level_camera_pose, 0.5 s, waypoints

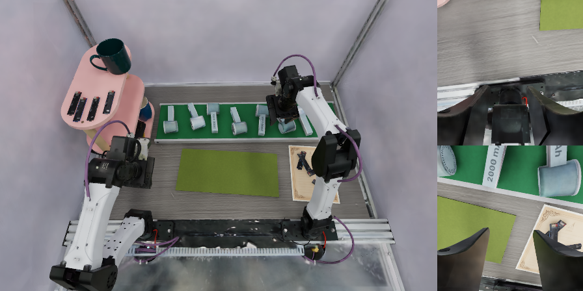R 229 799 566, -10 95 31, 98 4 18, 56. L -275 773 299, 5 92 39, 99 0 -13, 46. Camera 966, -2 87 49, 100 2 0
R557700392490595531598504518056 L431693325505592539599500487046

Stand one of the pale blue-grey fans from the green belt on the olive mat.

R548711414499594534599506487055 L430695321502594534600500495046
